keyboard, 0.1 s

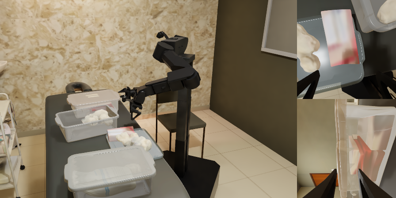R -248 741 2144, -92 1 -39, 1 100 1, 37. L -108 691 1592, -39 92 1, -13 -6 99, 99. Base. Camera 845, 0 34 94, 100 0 0

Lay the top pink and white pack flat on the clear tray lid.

R> d10 r3 w2 B 0 0 0.1
